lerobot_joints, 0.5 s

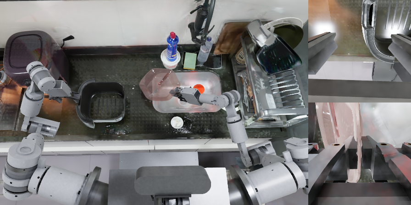R joints 112 -93 -87 -91 30 74 57, 474 -77 89, 41 57 -71, -44 -56 -70, 5. L joints 50 69 -83 -111 -49 139 -51, 392 468 205, -1 -1 -100, -1 -100 1, 74. Camera -14 37 1298, 34 0 -94, -1 -100 0
{"right_j1.pos": 112.4, "right_j2.pos": -92.9, "right_j3.pos": -87.1, "right_j4.pos": -91.0, "right_j5.pos": 30.1, "right_j6.pos": 73.6, "right_j7.pos": 56.8, "right_grip.pos": 7, "left_j1.pos": 49.7, "left_j2.pos": 69.0, "left_j3.pos": -82.8, "left_j4.pos": -111.2, "left_j5.pos": -49.0, "left_j6.pos": 138.8, "left_j7.pos": -50.6, "left_grip.pos": 100}

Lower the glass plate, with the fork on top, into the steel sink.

{"right_j1.pos": 107.8, "right_j2.pos": -88.8, "right_j3.pos": -80.9, "right_j4.pos": -98.2, "right_j5.pos": 32.1, "right_j6.pos": 80.7, "right_j7.pos": 55.6, "right_grip.pos": 0, "left_j1.pos": 49.7, "left_j2.pos": 69.0, "left_j3.pos": -82.8, "left_j4.pos": -111.2, "left_j5.pos": -49.0, "left_j6.pos": 138.8, "left_j7.pos": -50.6, "left_grip.pos": 100}
